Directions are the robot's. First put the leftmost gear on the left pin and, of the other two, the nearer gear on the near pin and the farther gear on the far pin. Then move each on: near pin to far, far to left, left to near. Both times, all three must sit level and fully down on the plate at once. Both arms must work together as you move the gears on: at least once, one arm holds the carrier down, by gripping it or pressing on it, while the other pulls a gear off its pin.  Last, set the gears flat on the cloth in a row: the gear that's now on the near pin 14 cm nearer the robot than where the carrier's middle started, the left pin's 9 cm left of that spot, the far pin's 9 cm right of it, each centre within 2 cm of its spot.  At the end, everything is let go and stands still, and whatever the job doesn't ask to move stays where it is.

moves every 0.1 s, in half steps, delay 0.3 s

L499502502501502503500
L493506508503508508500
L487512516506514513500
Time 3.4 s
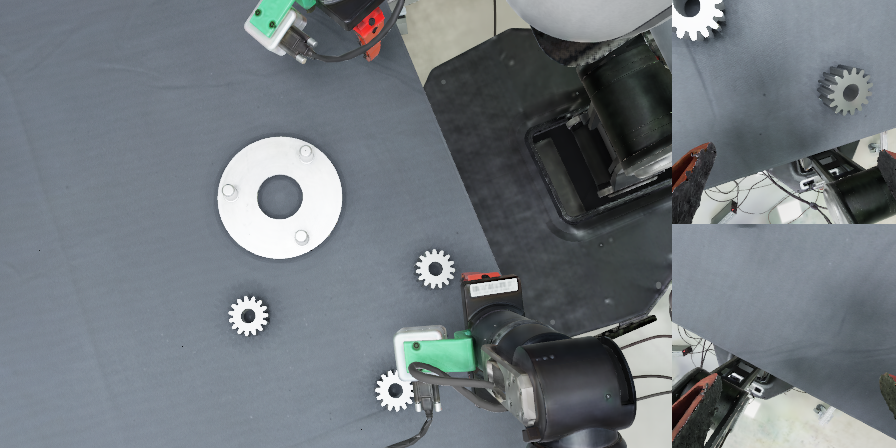C580 R504683333514597480432524569083 L536686258489597521487478597083

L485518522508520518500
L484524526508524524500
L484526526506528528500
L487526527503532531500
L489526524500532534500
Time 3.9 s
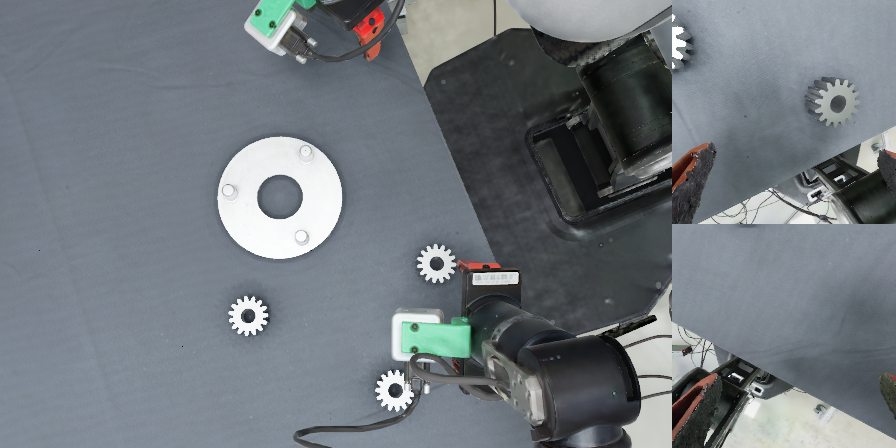C580 R504683333514597480432524569083 L533688261481594527503473596083

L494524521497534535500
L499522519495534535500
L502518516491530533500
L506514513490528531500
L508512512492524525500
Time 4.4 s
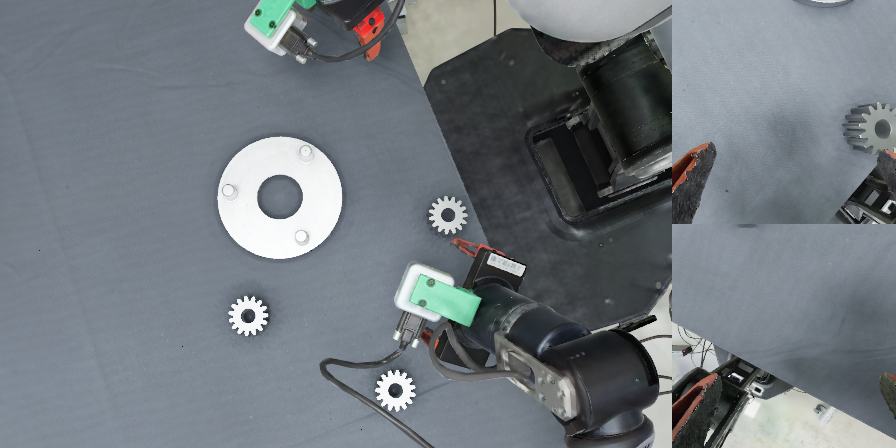C580 R504683333514597480432524569083 L528693268461585537541480589083

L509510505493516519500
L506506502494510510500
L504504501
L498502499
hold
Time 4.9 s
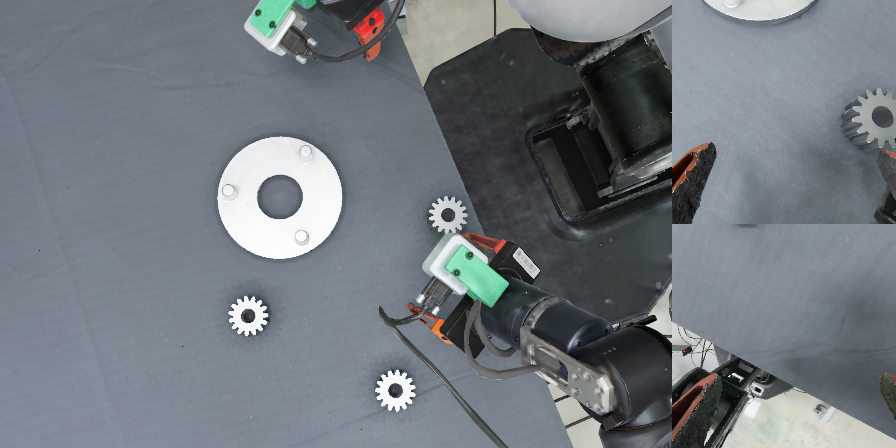C580 R504683333514597480432524569083 L529696271451577540562498579083

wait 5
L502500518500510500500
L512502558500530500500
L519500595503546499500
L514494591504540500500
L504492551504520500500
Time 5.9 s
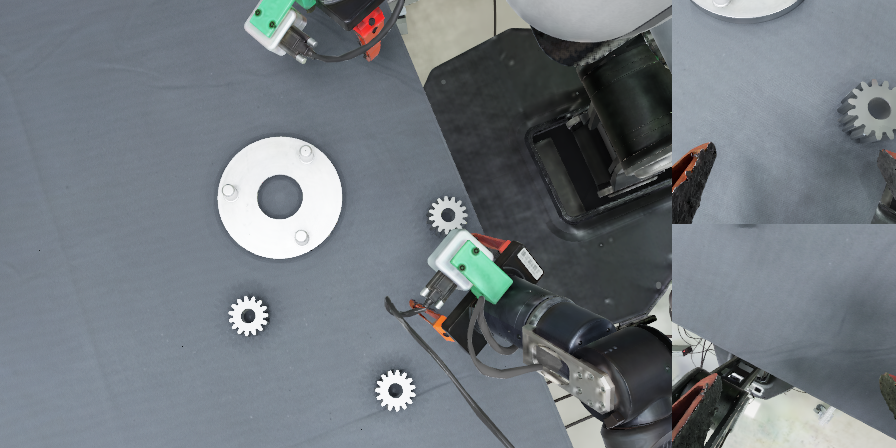C580 R504683333514597480432524569083 L530697273453578542567501574083

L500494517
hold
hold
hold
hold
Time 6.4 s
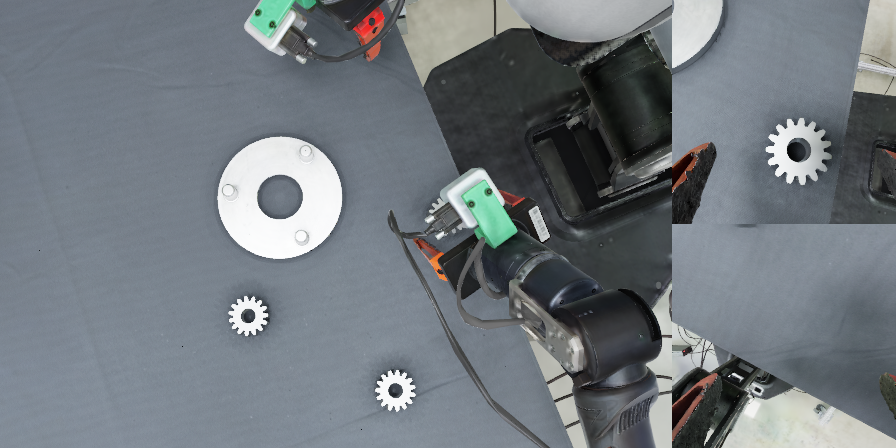C580 R504683333514597480432524569083 L533696286463577553582500558083

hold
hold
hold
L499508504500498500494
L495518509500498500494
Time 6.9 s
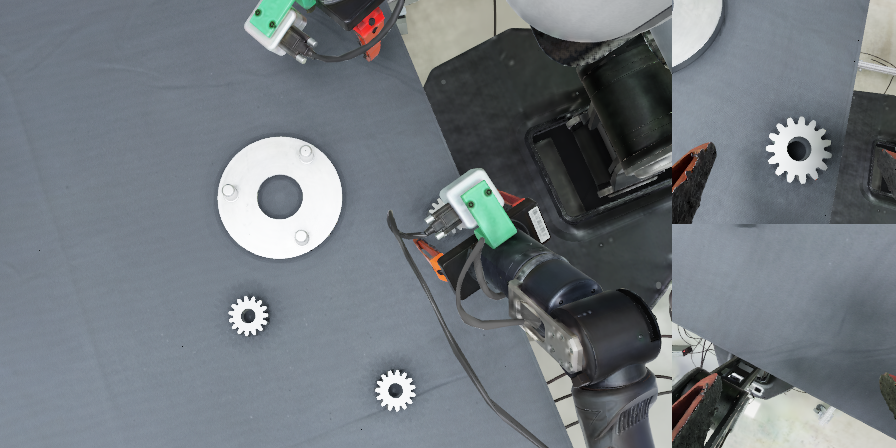C580 R504683333514597480432524569083 L533696286464577553582499558083

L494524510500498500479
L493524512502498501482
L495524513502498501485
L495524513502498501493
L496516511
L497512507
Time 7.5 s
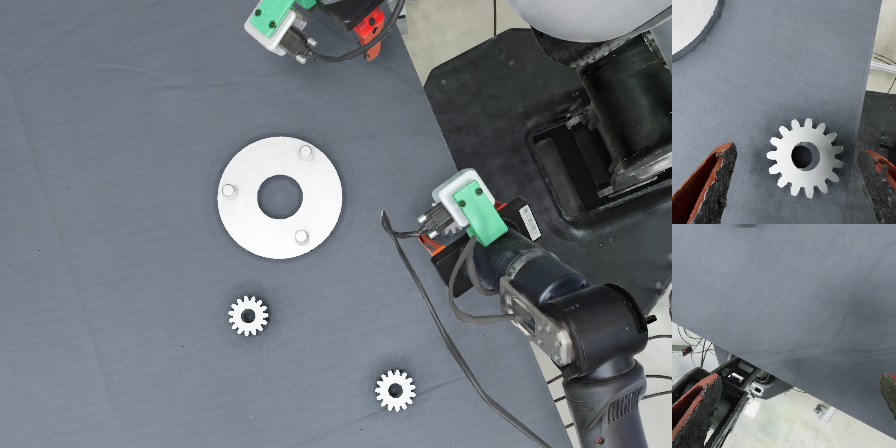C580 R504683333514597480432524569083 L532701286463578551581500559060

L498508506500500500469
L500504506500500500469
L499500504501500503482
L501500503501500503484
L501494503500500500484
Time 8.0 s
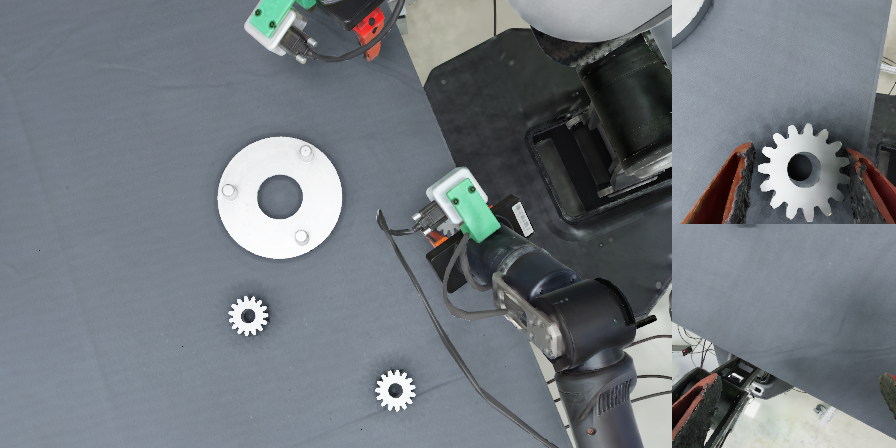C580 R504683333514597480432524569083 L531704288463577551581499559042

L501486503500500500484
L500476500
L499466504
L496460505
L498460506
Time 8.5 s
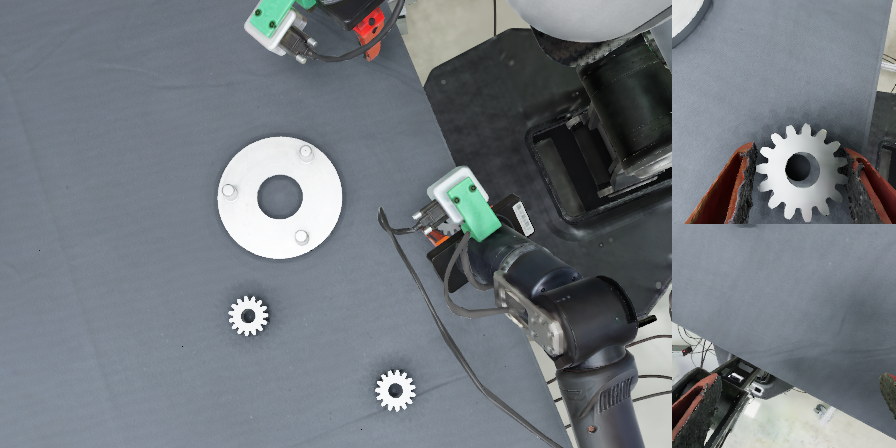C580 R504683333514597480432524569083 L531704287463578550580500559042

L496460505
L497460507
L497468507
L496478509
L497488507
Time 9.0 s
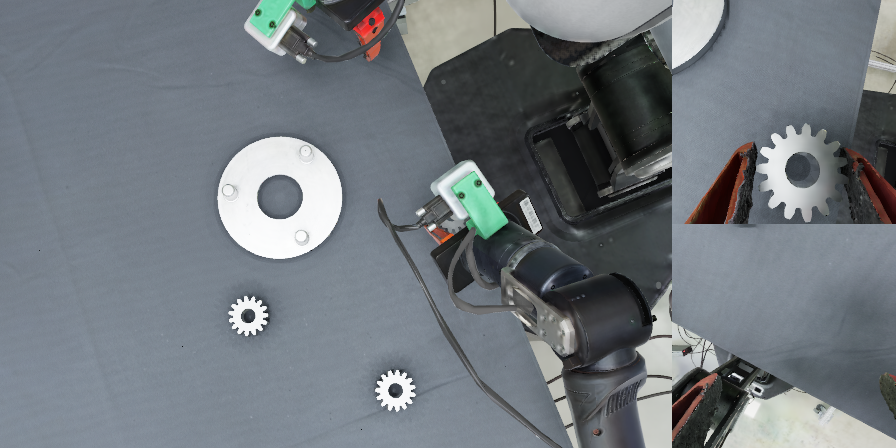C580 R504683333514597480432524569083 L531697287463579550580500560042

L498490506
L500490506
L500492506
L499492508
L500494506
L499494504
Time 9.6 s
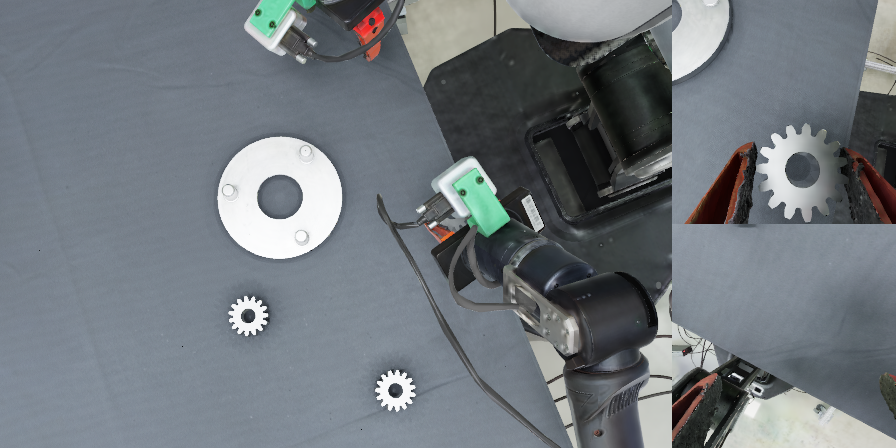C580 R504683333514597480432524569083 L531694287463578550580500559042

L499496504
hold
hold
hold
hold
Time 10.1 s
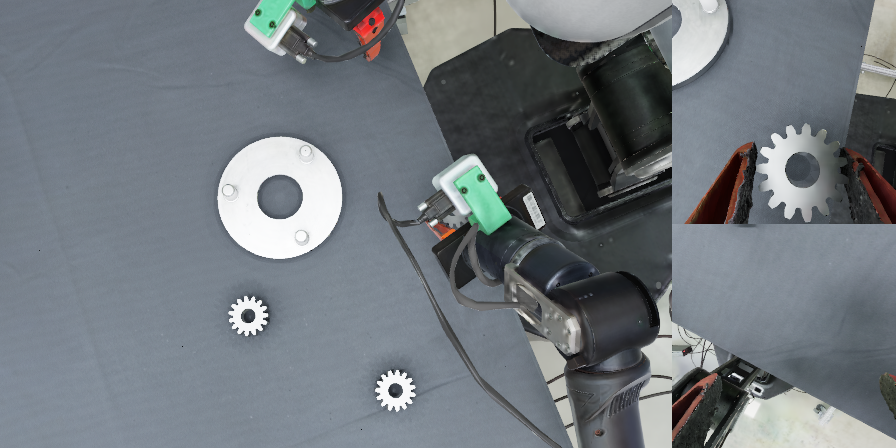C580 R504683333514597480432524569083 L531693288463578551581500559042

L478506507
L423514526
L355514549
L311494568500502506490
L314470576501504509490
L371464562500504506490
L441478531
L486496509
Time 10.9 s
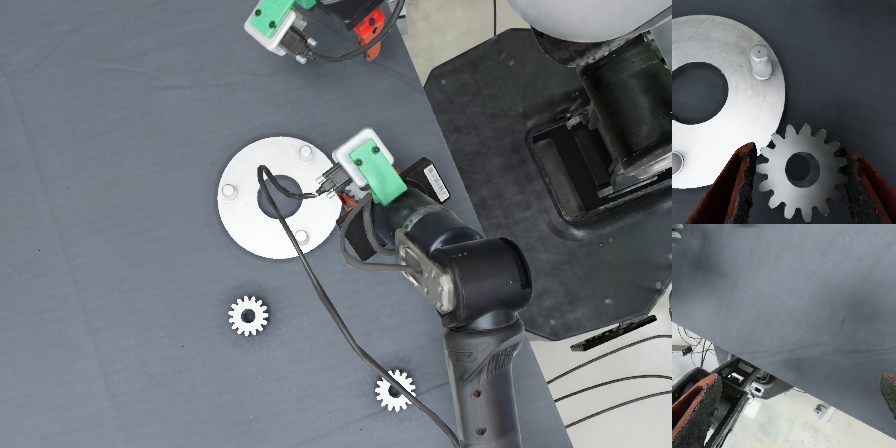C580 R504683333514597480432524569083 L505696297463578551580498560042

L500506496
L498508493
L498508493
L498508493
L500506494
